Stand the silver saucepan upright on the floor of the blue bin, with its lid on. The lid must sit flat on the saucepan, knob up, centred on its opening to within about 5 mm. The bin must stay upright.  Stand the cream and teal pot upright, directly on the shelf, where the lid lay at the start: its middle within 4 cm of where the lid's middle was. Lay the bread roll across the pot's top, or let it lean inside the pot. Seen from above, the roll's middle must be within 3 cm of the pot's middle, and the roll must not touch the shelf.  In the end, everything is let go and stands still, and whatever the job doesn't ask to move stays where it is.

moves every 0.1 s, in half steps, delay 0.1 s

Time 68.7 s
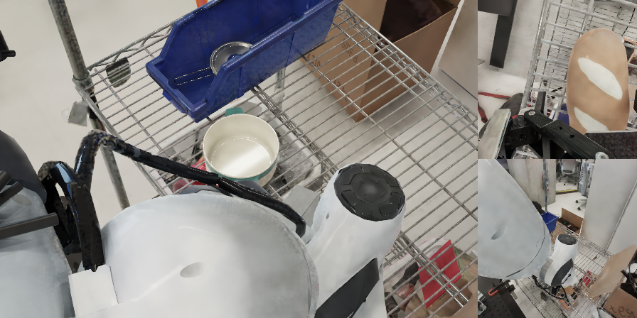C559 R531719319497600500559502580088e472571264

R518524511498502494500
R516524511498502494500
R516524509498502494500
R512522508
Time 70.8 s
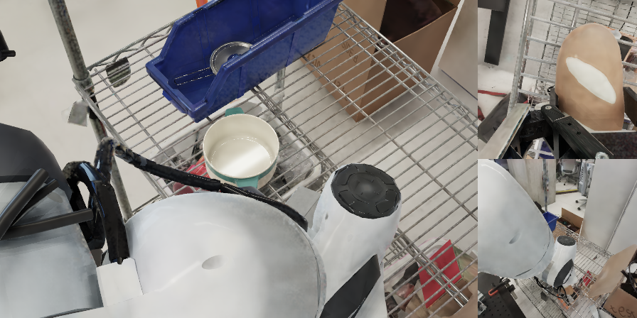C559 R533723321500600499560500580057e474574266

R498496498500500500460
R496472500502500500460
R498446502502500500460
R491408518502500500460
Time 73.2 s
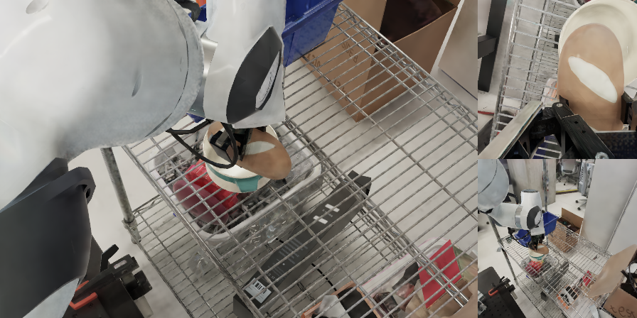C559 R505697374502600501558499581050e460565285

R492532560498506504490
R496530548498504504490
R501534538
R507536528
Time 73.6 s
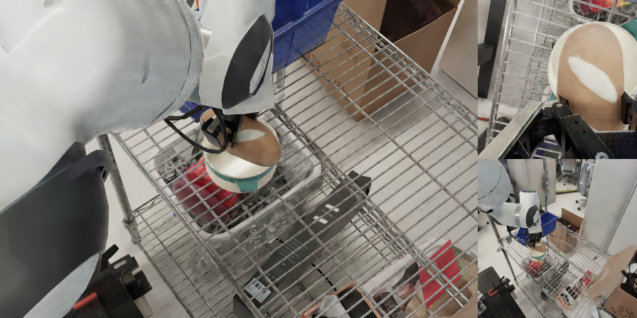C559 R502700381500600501558499581050e461569289

R511538522
R509538522
R509536522
R509530520
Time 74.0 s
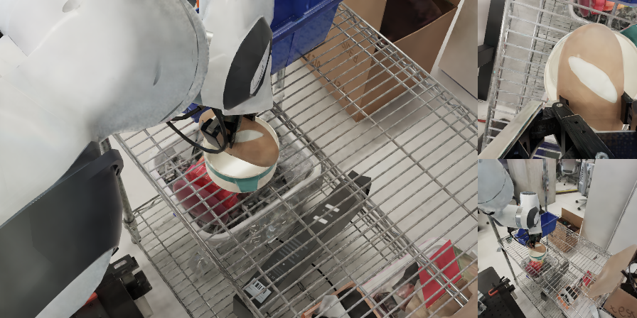C559 R502703382500600501558499581050e462571290

R509528518
R511530516
R511530516
R511526516
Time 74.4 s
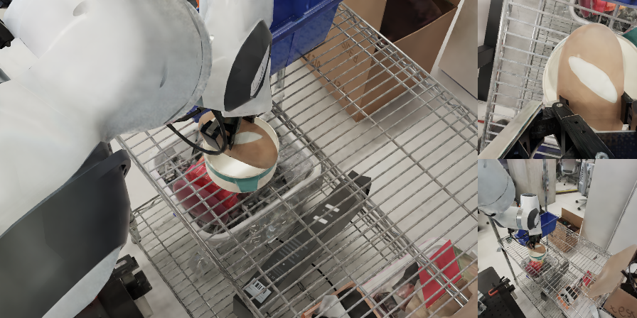C559 R501705382500600500559500581050e463573292

R511522516
R511518516
R511516516
R507514514
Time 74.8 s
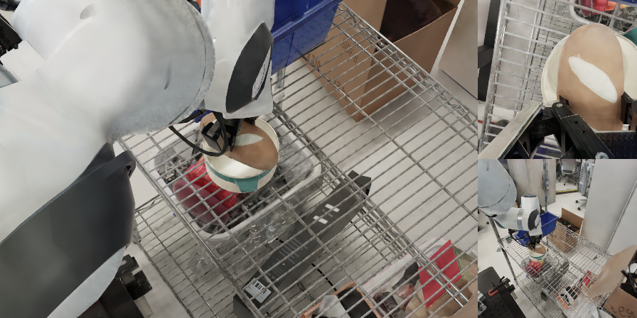C559 R502706383500600500559500581050e463574292

R506512510
R502508506
R502502500
hold
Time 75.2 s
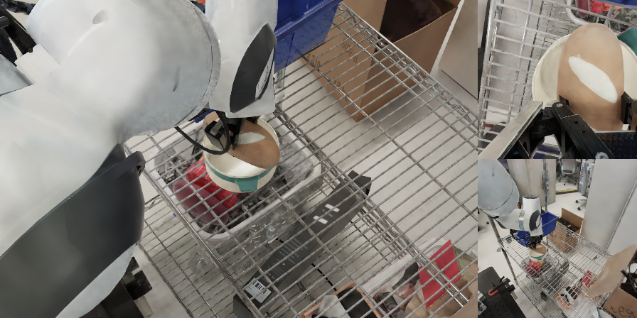C559 R503708385500600500560500580049e464576294

R498496494
R496498494
R496498494
R496496494
R498496496
R498496496
R498496496
R498496498
R498496498500500500539
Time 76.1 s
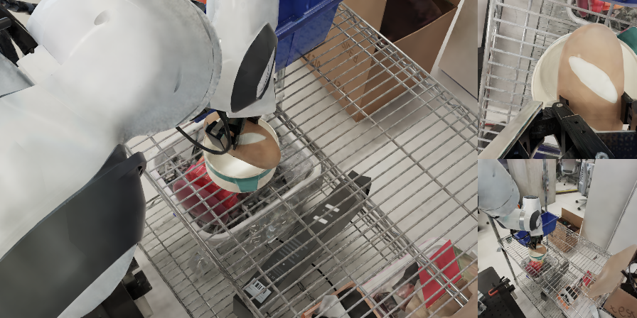C559 R503708385500600500560500580049e464576294

R498496498500500500539
R498496498500500500539
R498494498500500500532
R498470498500500500523
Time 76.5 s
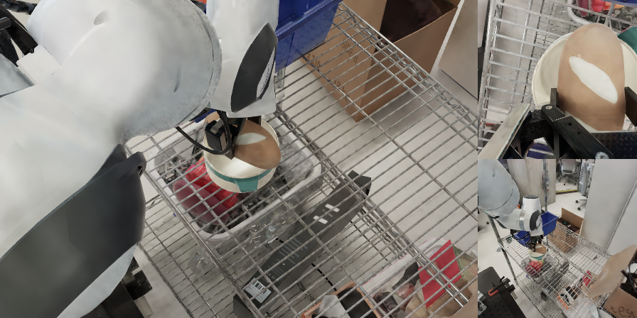C559 R503708384500600500560500580075e464576294

R498446498500500500514
R496420498500500500505
R496402498
R492406494
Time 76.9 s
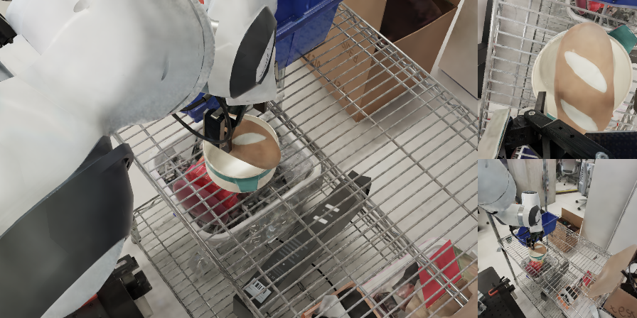C559 R504701385502600499559500581088e462573293

R490416492
R488440490502500506500
R488458492504500506500
R488480494504498508500
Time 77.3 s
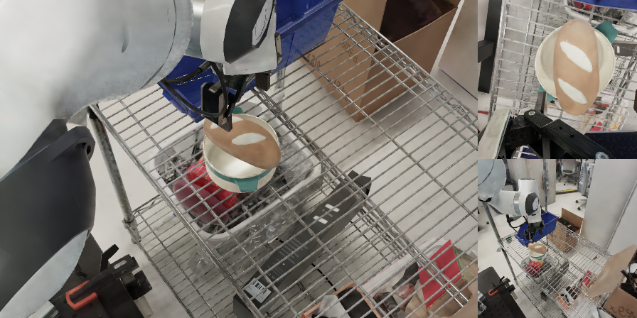C559 R504688385503600498561499580088e458567290

R488492494504498508500
R490500496504498508500
R490502498504498508500
R490500498504498508500
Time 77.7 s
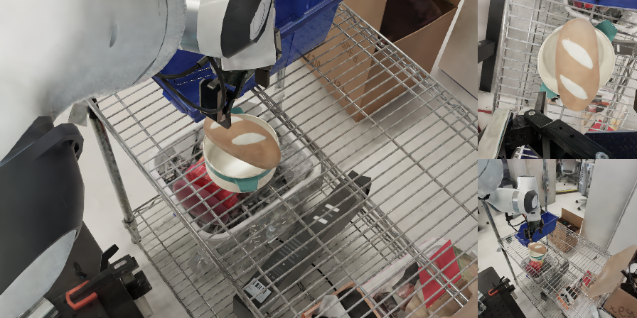C559 R504687384503600498561500579088e457566289

R490500500504498508500
R494500500504498506500
hold
hold
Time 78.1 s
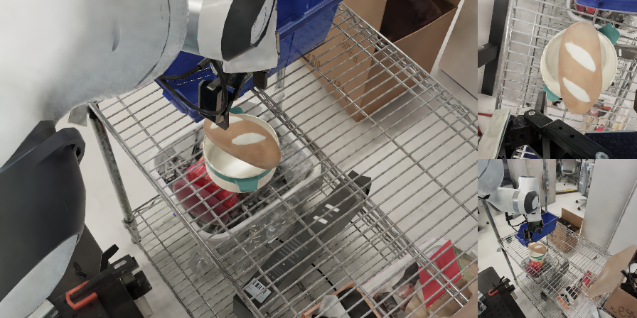C559 R503687384500600499560501580088e458566288

hold
hold
hold
hold
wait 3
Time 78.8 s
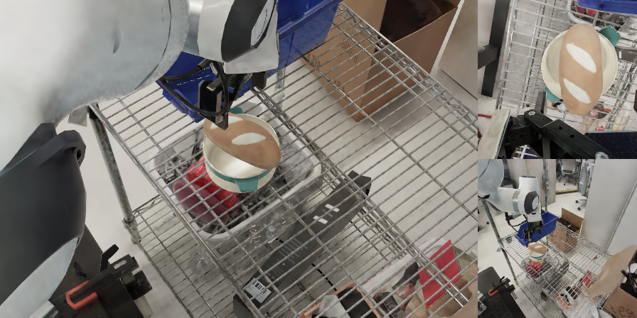C559 R502687384500600500560501580088e458565288

hold
hold
hold
hold
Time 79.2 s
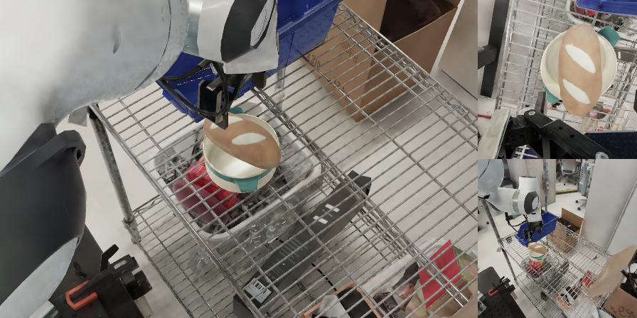C559 R502687385500600500560500580088e458565288

hold
hold
hold
hold
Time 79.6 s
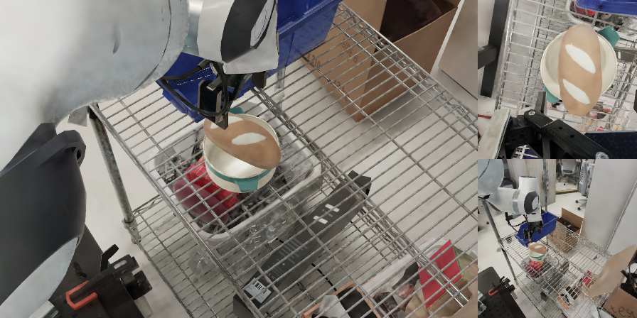C559 R502687385500600500560500580088e458565288

hold
hold
hold
hold
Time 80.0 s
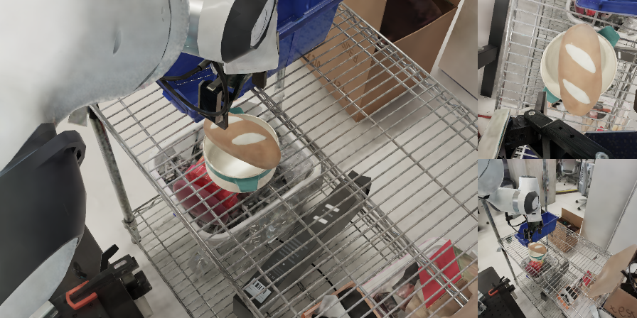C559 R503687384500600500560500580088e458565288

done
